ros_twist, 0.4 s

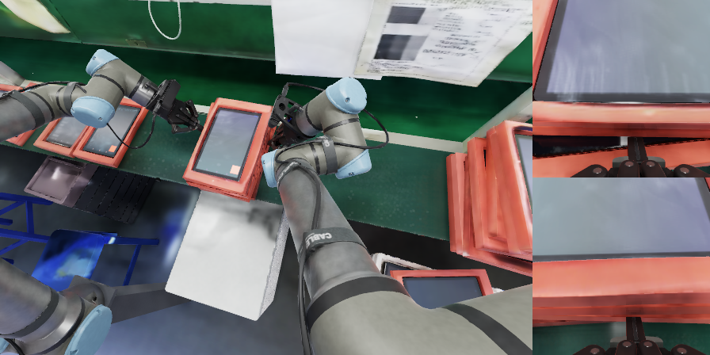R 620 -60 115, 1 62 -79, 100 -3 -1, 0. L 627 186 118, -1 -61 -79, -100 3 -1, 0. Camera 274 -212 739, 34 21 -92, 25 -96 -12

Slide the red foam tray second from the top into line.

right_twist: {linear: {x: 0.007, y: 0.004, z: -0.002}, angular: {x: 0.00, y: 0.00, z: 0.00}}
right_gripper: {position: 0.000}
left_twist: {linear: {x: 0.006, y: -0.002, z: -0.002}, angular: {x: 0.00, y: 0.00, z: 0.00}}
left_gripper: {position: 0.000}
